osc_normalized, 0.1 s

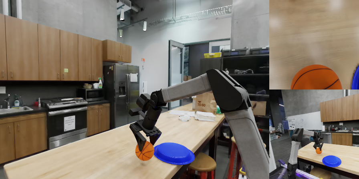R 428 -68 94, 44 -7 -90, -16 -99 0, 73. Camera 84 473 406, 61 -79 -7, -79 -62 2

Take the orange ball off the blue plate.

[-0.002, 0.000, 0.001, 0.000, 0.000, 0.000, -1.00]
